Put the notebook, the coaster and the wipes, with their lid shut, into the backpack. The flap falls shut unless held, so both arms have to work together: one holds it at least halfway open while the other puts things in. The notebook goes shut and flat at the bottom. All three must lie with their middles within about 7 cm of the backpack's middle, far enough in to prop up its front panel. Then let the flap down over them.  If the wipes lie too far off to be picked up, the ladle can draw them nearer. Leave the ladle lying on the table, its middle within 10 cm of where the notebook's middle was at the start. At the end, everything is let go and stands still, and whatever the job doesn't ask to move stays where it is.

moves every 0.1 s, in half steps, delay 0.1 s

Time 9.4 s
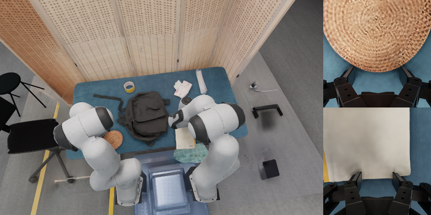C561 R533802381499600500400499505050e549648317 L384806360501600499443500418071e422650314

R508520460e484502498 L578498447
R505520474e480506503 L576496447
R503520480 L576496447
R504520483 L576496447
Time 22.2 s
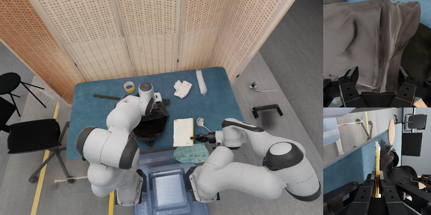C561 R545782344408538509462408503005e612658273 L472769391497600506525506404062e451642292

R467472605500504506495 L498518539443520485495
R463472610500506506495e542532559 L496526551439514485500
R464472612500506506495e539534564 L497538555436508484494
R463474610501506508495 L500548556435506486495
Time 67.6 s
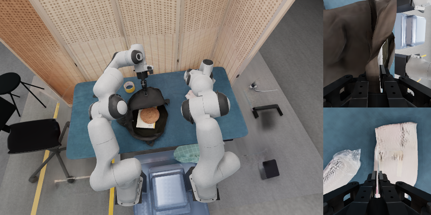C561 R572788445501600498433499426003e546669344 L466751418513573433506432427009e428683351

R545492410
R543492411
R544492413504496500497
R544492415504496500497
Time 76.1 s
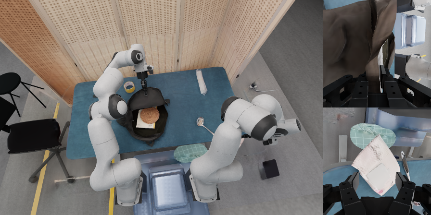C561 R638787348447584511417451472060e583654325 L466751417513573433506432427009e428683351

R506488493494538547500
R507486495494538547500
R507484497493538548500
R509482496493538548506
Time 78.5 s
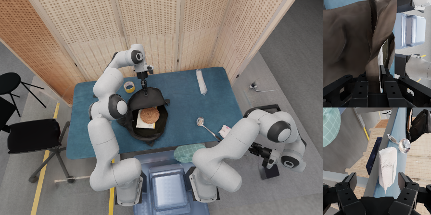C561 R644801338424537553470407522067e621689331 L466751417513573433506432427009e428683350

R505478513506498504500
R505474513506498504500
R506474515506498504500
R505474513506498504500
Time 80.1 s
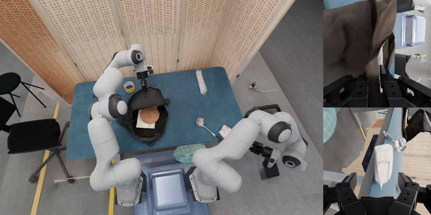C561 R645799340423534554472406520067e621689331 L466751417513573433506432427009e428683350

R496500500
R495502498
R495502498
R497502497
hold
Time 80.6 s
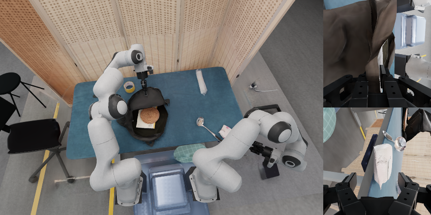C561 R645799340423534554473406520067e621689331 L466751417513573433506432427009e428683350

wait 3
R483510506499504498500
R467518515499510498500
R459524522499510498500
R456528532500510496500
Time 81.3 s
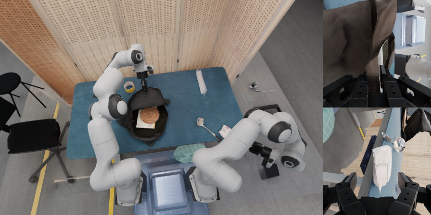C561 R642799340423533555474406520067e621688331 L466751417513573433506432427009e428683350

R460528537500506496500
R466526539500504494500
R479516529502504493486
R493508520502504493486
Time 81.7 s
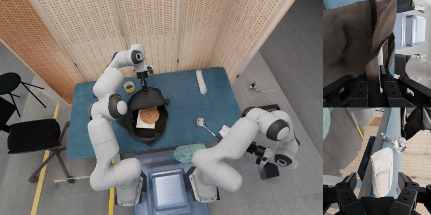C561 R635802344424532556476405521065e618687333 L466751417513573433506432427009e428683350

R502502512502506493472
R509498507501506491481
R510498505501506491465
R510496505502506493473
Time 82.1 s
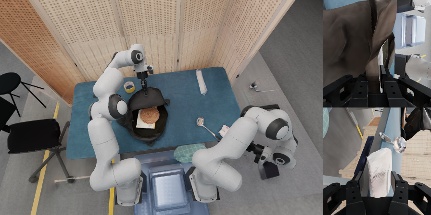C561 R634801345424532556476405521039e617686334 L466751417513573433506432427009e428683350

R510496503500504494465
R508496503500504494475
R499476509500504494482
R490454514500504494483
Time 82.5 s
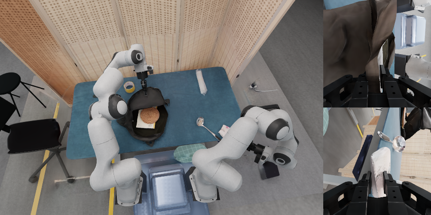C561 R634800345424532557475405520017e616684333 L466751417513573433506432427009e428683350

R479438523498504494483
R472426528
R461428532
R453434533
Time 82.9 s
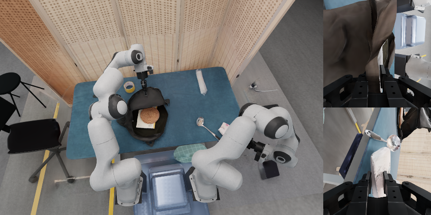C561 R632792348425533558474406520017e611678333 L466751417513573433506432427009e428683350

R446442533
R441448535
R439452536
R439454536
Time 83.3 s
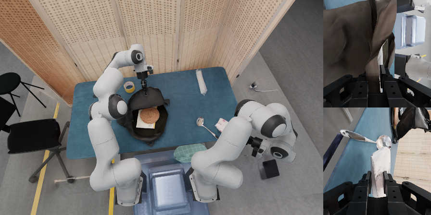C561 R624784353425533557474406520017e603668331 L466751417513573433506432427009e428683350

R441452537
R444450539
R464462529501506497490
R482474520501506497490
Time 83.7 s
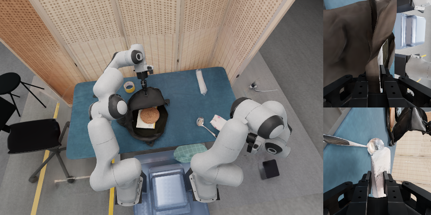C561 R614779358424534556473406521017e595661328 L466751417513573433506432427009e428683350

R499486509501506497490
R508496503499508496490
R511498502499506496490
R510500505499506496490
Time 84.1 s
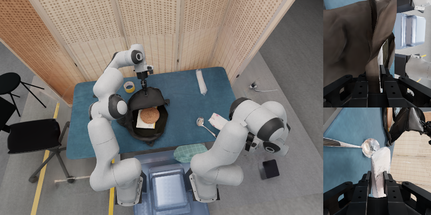C561 R612776360424533556474406520017e592657325 L466751417513573433506432427009e428683350

R509498507
R505498509
R503498507
R501500504
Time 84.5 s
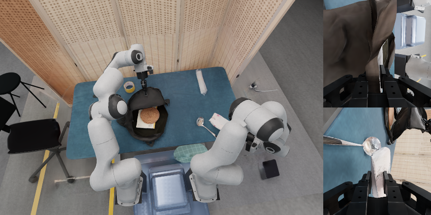C561 R613776360426535557473406521017e591657325 L466751417513573433506432427009e428683350

hold
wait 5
R473498508500496500490
R446498514499494498490
R421496522497490497490
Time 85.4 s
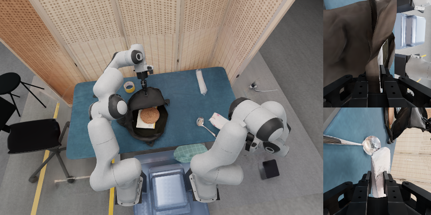C561 R612776360426535558472406521017e590656324 L466751417514573433506432427009e428683350

R406492528497490497490
R401486527499490496490
R403482526499490496490
R404482524499492496490
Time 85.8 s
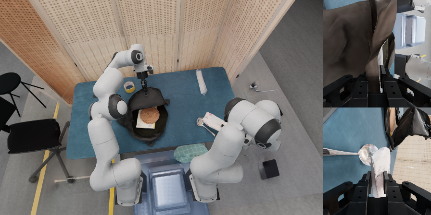C561 R599777364423538552469407522017e584652321 L466751417514573433506432427009e428683350

R407480525500492496490
R407482525500492496490
R407482525500492496490
R405484526499492496490
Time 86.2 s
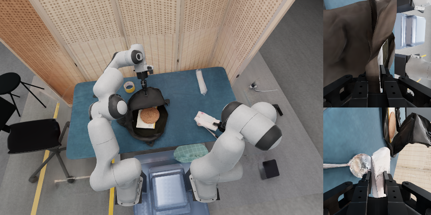C561 R586776367422540548466408521017e579647313 L466751417514573433506432427009e428683350

R405486526499492496490
R405488526499494498490
R407490525501494497490
R406494523501494497490
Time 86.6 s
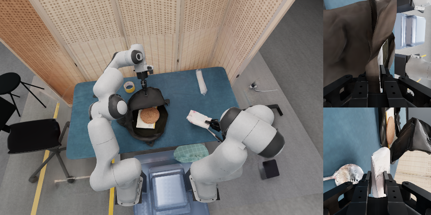C561 R572775371421542544464409521017e576644305 L466751417514573433506432427009e428683350

R407496520500494496490
R407498520499494496490
R407498520499494496490
R407500520500494496490
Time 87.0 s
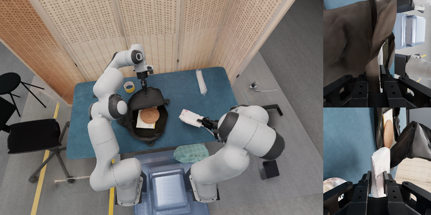C561 R558775374420543542462410521017e574643302 L466751417514573433506432427009e428683350

R407502520
R407506520
R408508518
R408512518
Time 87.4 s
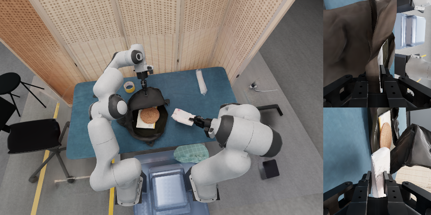C561 R544776377420544541462410521017e571642301 L466751417514573433506432427009e428683350

R410514517503496497490
R410516517502496495490
R410522517502494495490
R408524518502494495490
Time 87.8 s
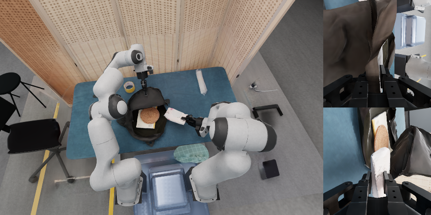C561 R530776379420544541462410522017e567642303 L466751417514573433506432427009e428683350

R409528520504494494490
R409532526503494492490
R409534531503494492490
R408536533503494492490
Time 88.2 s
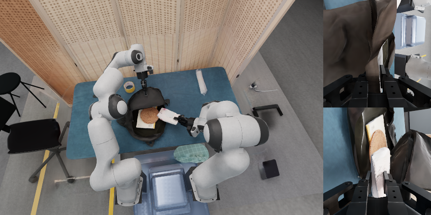C561 R518777379420544541463410523017e562643305 L466751417514573433506432427009e428683350

R407538536504494494490
R407540538504494494490
R407544538504494494490
R406546540504494494490
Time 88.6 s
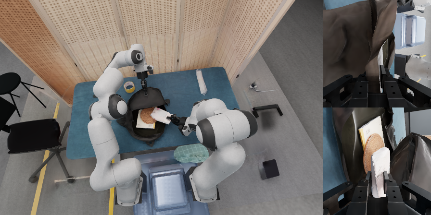C561 R505780382420544540462410523017e555644309 L466751417514573433506432427009e428683350

R404548541504496494490
R406550540504496494490
R406550540504494494490
R415548541504494494490e424544548
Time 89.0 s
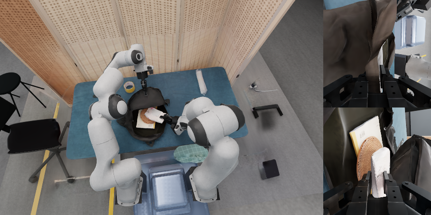C561 R491784385420544540462410523017e547648315 L466751417514573433506432427009e428683350

R423546544504496494490e429544544
R428544547504496494490
R432542547504496494490
R451534540503496497490
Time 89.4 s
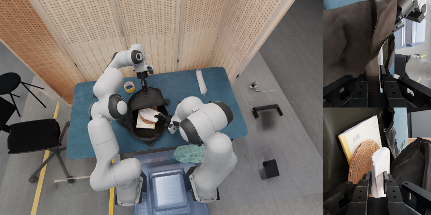C561 R481788389420545540461411522017e539652319 L466751417514573433506432427009e428683350

R466528530
R478524521501498497514
R484518515501498497511
R485516512501498497511
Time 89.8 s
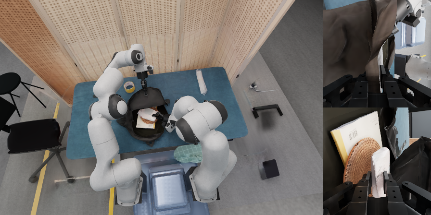C561 R478790392420545540460411521022e536654321 L466751417514573433506432427009e428683350

R486514509
R490512506
R495510504
R498506501
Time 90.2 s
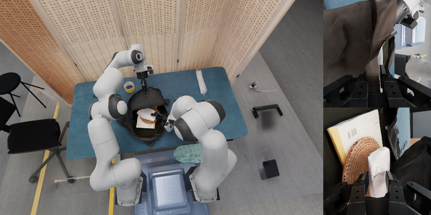C561 R476791393420546539459411521028e534655322 L466751417514573433506432427009e428683350

hold
hold
R502496499
R502496499
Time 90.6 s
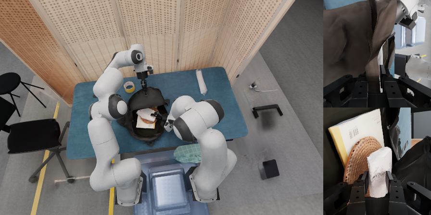C561 R476792393420546539459411521028e534656323 L466751417514573433506432427009e428683350

R516498492496500489511
R531502486489500476511
R543496477490500478508
R552490467492498486500
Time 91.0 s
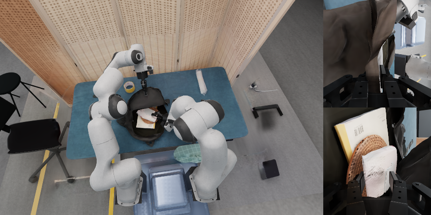C561 R477793393423550539455413522039e534656323 L466751417514573433506432427009e428683350

R560478460493498494500
R569470452495498498500
R578450451
R578432451
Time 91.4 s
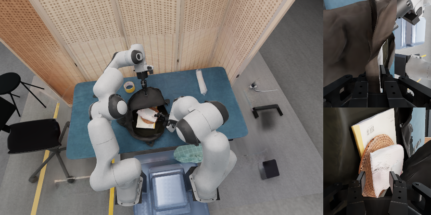C561 R483793391427557538449418524039e537653320 L466751417514573433506432427009e428683350

R580418452497496503500
R579414455496496501500
R582416458495492498511
R584420462493490494511
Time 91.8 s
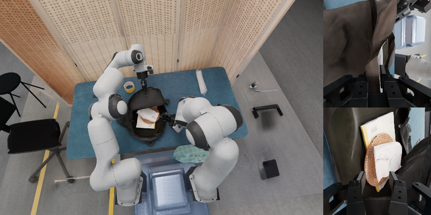C561 R495785387428559537446419524041e547647311 L466751417514573433506432427009e428683350

R586426467491486488518 L503512490503502501491
R588430473490482485511 L506524483
R585438476490482485521 L506530476503502503491
R575446478488484485512 L506532476505500502491
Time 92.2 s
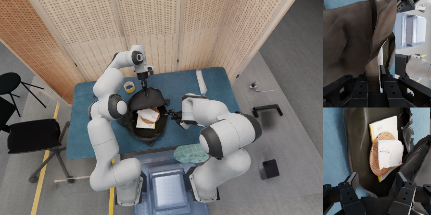C561 R508776386431566529438425522062e558642301 L467753417513573433506432427009e428682350

R563458474489488487511 L504526477
R542474471491492493500 L501516485
R534482470492492495512 L499512487
R530488467492492495512 L498508490
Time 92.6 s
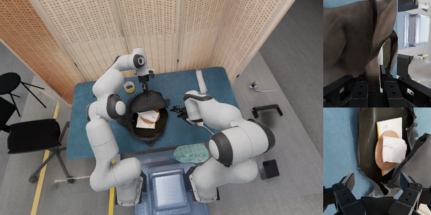C561 R516769387434572524431430520075e565641294 L468757414512574434506433426009e427679348

R531490469492492495508 L498508490
R530490471492494495500 L499508492503500501491
R525490471492494497500 L499508492
R523492472492494497500 L497506493
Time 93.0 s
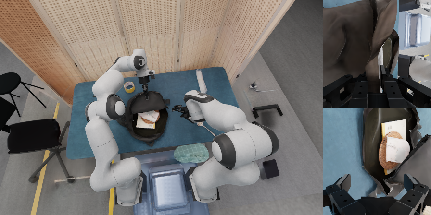C561 R520768387437575521428433519085e567641292 L468758413512574434507433426009e427678347

R523492470492494497500 L497506493
R523492470490494497500 L497506493
R516494468491496499500 L498504494
R509498469493496503500 L498502494
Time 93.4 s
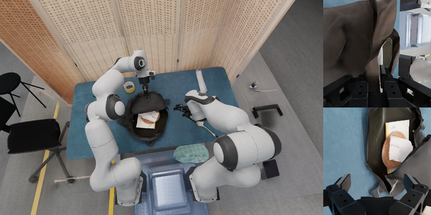C561 R523766387439577519425436518085e568641290 L468759413512575435507434425009e426678347

R504500466493496503500 L497500497
R502502465493496503500 L497500497
R502502467493496503500 L497500497
R502502467493496503500 L497498497
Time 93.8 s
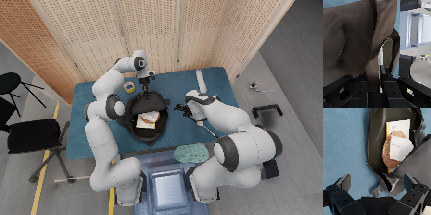C561 R524766387439577519425437518085e569641289 L468759412512575435507434425009e426678347

R501500470493498505500 L497498497
R500498478495498504500 L497498497
R500496489
R501498497
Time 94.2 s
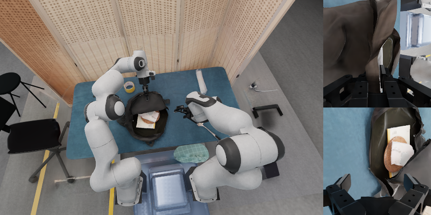C561 R524766383438577516425436519085e570641288 L468759412512575435507434425009e426677346

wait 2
R499502503
R499502503
R499502503
R499502503
R499502503
R499502503
R499502503
R525510493502490493500 L500500500503500501514
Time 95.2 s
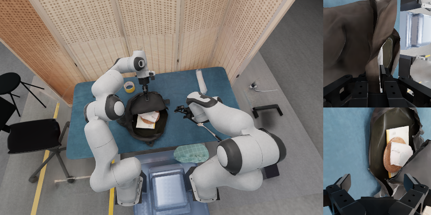C561 R524766383438577516426436519085e570641287 L468759412512575435507434425009e426677346

R551518483503480486500 L499498498504500500506
R575522473505474481493 L501498497504500500521
R588524466507470478493 L500498500507500502512
R590524461507468478492 L501486491523498504527
